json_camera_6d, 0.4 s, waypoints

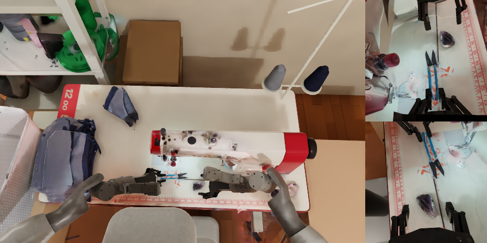R 77 241 1107, -71 17 69, 15 -91 38, 63. L -76 217 1118, 75 -2 66, 3 100 0, 14. Camera 1167, 0 -39 -92
{"right": {"position": [0.077, 0.241, 1.107], "rotation": [-0.692, -0.372, -0.619, 0.151, -0.913, 0.379], "gripper": 0.063}, "left": {"position": [-0.076, 0.217, 1.118], "rotation": [0.664, -0.022, -0.747, 0.032, 0.999, -0.001], "gripper": 0.014}}

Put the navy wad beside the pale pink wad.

{"right": {"position": [0.057, 0.254, 1.139], "rotation": [-0.696, -0.313, -0.646, 0.062, -0.923, 0.380], "gripper": 0.059}, "left": {"position": [-0.177, 0.218, 1.122], "rotation": [0.666, -0.272, -0.694, 0.108, 0.956, -0.271], "gripper": 0.000}}
